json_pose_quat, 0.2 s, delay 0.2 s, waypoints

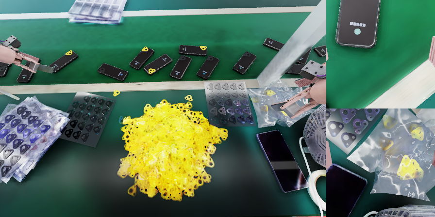R 398 -440 136, 33 0 -94, 63 -74 22, 81. L 594 279 50, 35 -35 -87, -59 -80 9, 81. Camera 195 -128 497, 44 0 -90, -3 -100 -1
{"right": {"position": [0.398, -0.440, 0.136], "rotation": [0.059, 0.920, 0.354, 0.157], "gripper": 0.081}, "left": {"position": [0.594, 0.279, 0.050], "rotation": [0.118, 0.923, -0.290, 0.224], "gripper": 0.081}}

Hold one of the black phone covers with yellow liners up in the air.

{"right": {"position": [0.396, -0.441, 0.134]}, "left": {"position": [0.643, 0.276, 0.038], "rotation": [0.105, 0.898, -0.331, 0.271]}}
